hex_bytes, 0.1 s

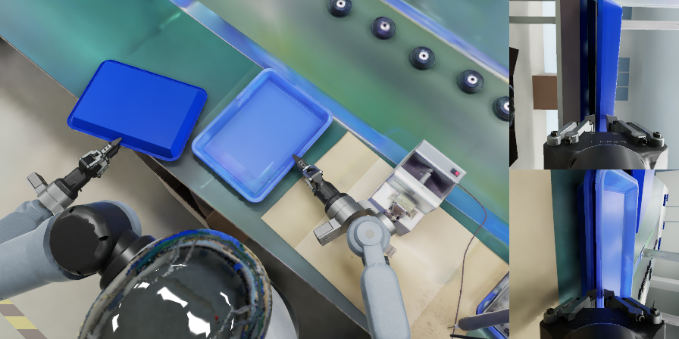R 109 1051 361, -49 40 78, -31 -91 27, 9. L -367 1062 413, 69 1 73, 1 -100 1, 16. Camera 1093, 0 95 30, 100 0 0

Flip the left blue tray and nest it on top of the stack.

7FD804806800800800FFF80A8C77FC7F880F802FFF
